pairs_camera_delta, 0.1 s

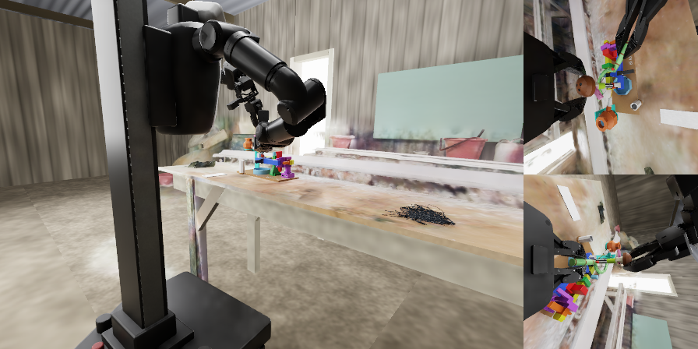R 6 -121 1284, 0 9 100, 100 0 0, 16. L 9 -231 1388, 37 83 42, -57 -15 81, 54. Camera 258, 0 -98 -18

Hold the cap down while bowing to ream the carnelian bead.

R: position x=+4 y=+1 z=-3 rotation rx=-0.2 ry=+0.0 rz=+0.0 grip=-16 | L: position x=+0 y=+0 z=+0 rotation rx=+0.0 ry=-0.1 rz=+0.0 grip=-15
